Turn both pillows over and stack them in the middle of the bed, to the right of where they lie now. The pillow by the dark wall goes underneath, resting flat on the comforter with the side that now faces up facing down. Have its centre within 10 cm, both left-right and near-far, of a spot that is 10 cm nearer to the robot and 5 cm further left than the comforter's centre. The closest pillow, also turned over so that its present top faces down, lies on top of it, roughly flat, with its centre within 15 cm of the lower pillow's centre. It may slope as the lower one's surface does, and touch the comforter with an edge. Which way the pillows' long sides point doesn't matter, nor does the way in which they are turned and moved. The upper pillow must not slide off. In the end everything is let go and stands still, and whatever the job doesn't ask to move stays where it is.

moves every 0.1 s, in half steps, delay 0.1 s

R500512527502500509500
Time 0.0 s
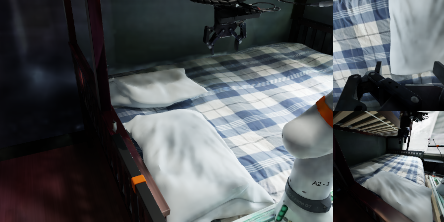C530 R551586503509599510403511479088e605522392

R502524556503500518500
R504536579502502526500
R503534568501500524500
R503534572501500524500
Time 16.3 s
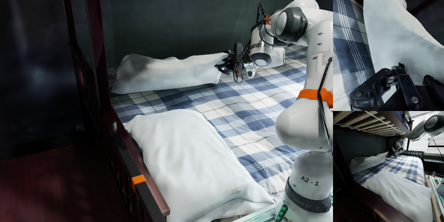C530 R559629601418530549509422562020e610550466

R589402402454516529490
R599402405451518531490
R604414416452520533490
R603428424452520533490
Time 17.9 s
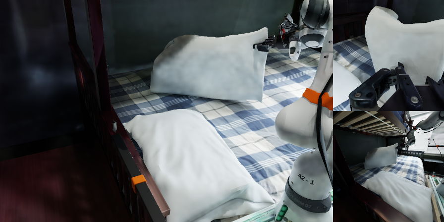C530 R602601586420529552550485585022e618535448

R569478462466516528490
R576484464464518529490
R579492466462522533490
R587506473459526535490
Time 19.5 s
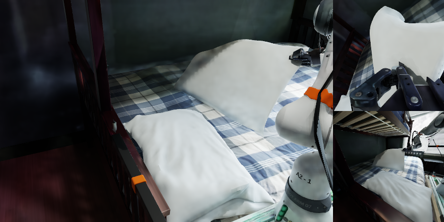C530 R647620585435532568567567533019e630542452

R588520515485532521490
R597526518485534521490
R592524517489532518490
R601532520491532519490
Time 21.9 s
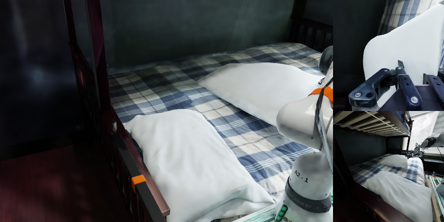C530 R701661600467526591536592487021e651583467

R574540510503522508490
R568536507502522506490
R564532505502520506490
R558530504502520506490
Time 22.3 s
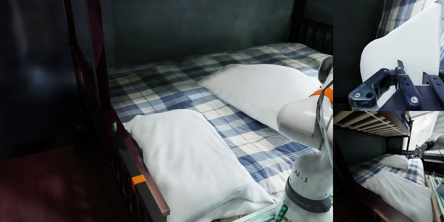C530 R705666602469524592535593487022e653591468

R554528502502520506490
R553528501502520506490
R550528500500518507490
R547528500500518507490
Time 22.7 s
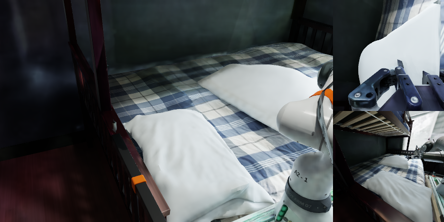C530 R707669603471523593534593488022e653596468

R546528498500518507490
R543524498500516507490
R539518496501516504490
R536514496501514504490
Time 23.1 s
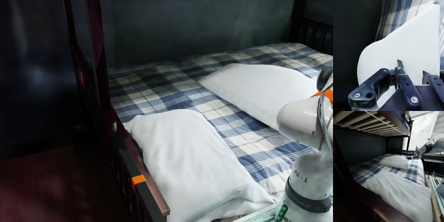C530 R709671603472523593533594487023e654599468

R535512494500514503490
R535512494500514503490
R534512492500514503490
R531510492500512503490
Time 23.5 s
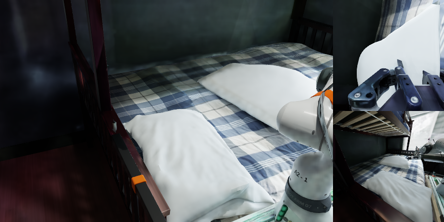C530 R710671604474522594532594487023e654600468

R527506490500510503490
R523502491500506500490
R517498493
R508498494
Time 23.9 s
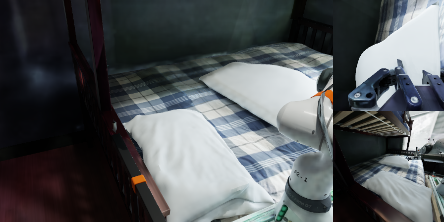C530 R713672603477522595530594485023e654601467

hold
R496500501
R493500500
R493500500
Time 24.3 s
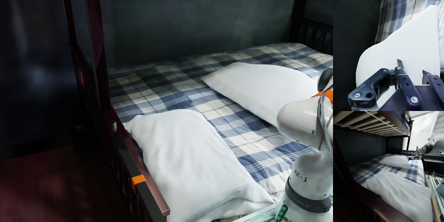C530 R714672602478522595530594485023e655601467

R493500500
R493500500
R493500500
R493500500
R493500500
R493500500
R493500500
R493500500
R493500500
R493500500
R493500500500498500538
R493502500500498500538
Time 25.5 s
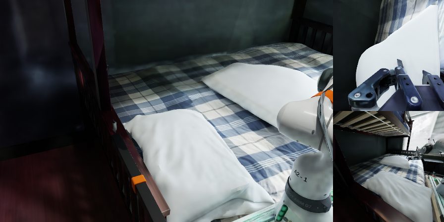C530 R714672602478522595531594485023e655601467

R493502500500498500538
R493502500500498500529
R496502498500498500520
R500502497500500500511
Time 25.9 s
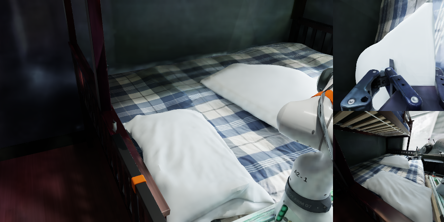C530 R713672603477522595531594485058e654601467

R502500496
R502500496
R502498496
R503496498
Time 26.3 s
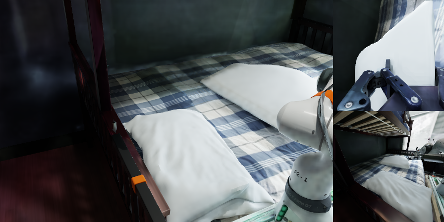C530 R713673603477522595531594485060e654601467

R503496498
R502496499
R502496499
R502496499
R502496499
R500496500
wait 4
R505488474501500502516
R511476447501500502516
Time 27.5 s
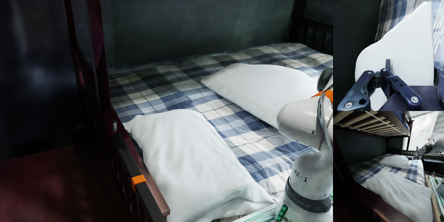C530 R713672602477522595531594485062e655599467

R514470435500500500514
R506460421496496501517
R492452414493494500512
R481460427490492500510
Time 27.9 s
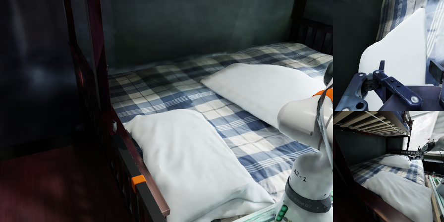C530 R716668593476522595531594486087e657589464

R451452427482486499500
R426446423476478498500
R413444425473476497500
R412444428470476500500
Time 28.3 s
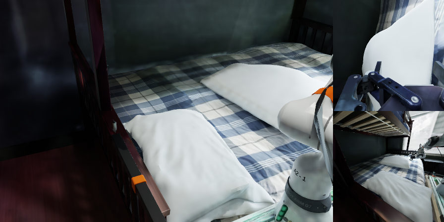C530 R708660583468528590534592483088e655575460

R416446433467478499500
R439464451476486501500
R441470454477486499500
R437476455478484501500
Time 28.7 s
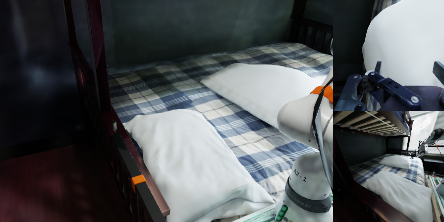C530 R697653576459538583538590478088e649561457

R430476449476480501500
R424478451477476499500
R420482452480474500500
R418486453484474499500
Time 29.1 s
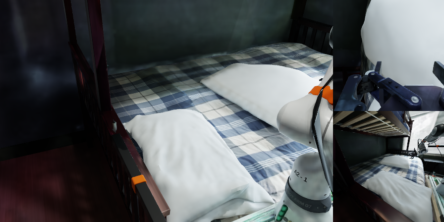C530 R686650570449544574541588476088e646555455

R446494468487484499500
R447498469489482498500
R442500468489478498500
R431502464490474497500
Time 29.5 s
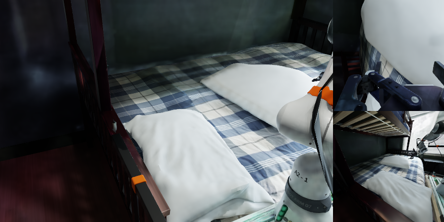C530 R673649563439547564543587478088e642550453

R451500474492480496500
R448500474494480495500
R443498470494476495500
R432500465494472495500
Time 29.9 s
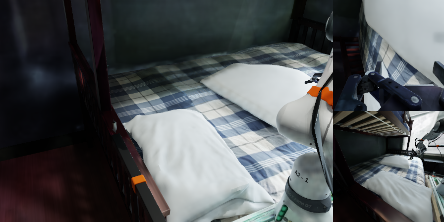C530 R662650558432548555545587481088e639548452

R452500476495480494500
R451500477495478494500
R445500473495476494500
R435500469495472494500
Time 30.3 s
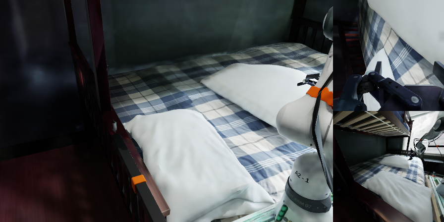C530 R652650553425549545548587485088e637545452

R452498478498478494500
R449498478498478494500
R445498476496476495500
R436500470495472494500
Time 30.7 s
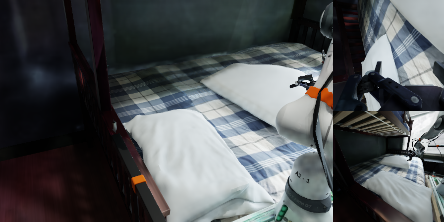C530 R641650548420549534549586490088e634544452

R454500482497478492500
R450500482497478492500
R445500479498476494500
R434500471496472495500
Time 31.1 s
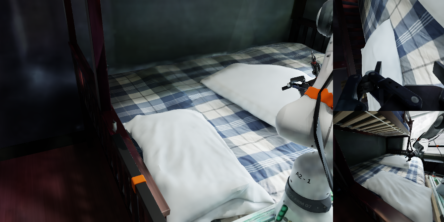C530 R631651543417550524551586495088e631542452

R454500482498480494500
R451502481498478494500
R449504478498476494500
R438506473498472494500
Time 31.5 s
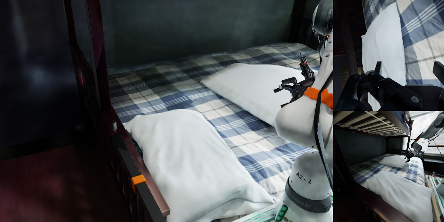C530 R619651537414550511550586500088e628541452

R458504486498480494500
R457514485498482494500
R456524480498482494500
R451532474499480496500
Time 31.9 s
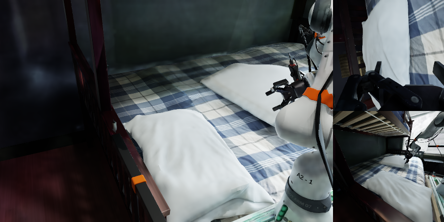C530 R609653532413550500550586505088e625541453

R445544473499480496500
R447552475499480496500
R449560478499482496500
R472552496500488493500
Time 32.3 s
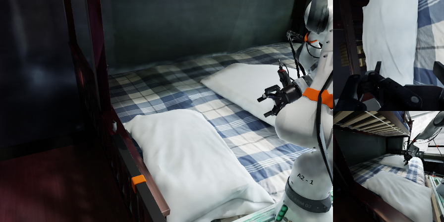C530 R598658525413548489547588509088e623541454

R473560497500488493500
R470566497501488494500
R462574493499486496500
R476564501501490494500
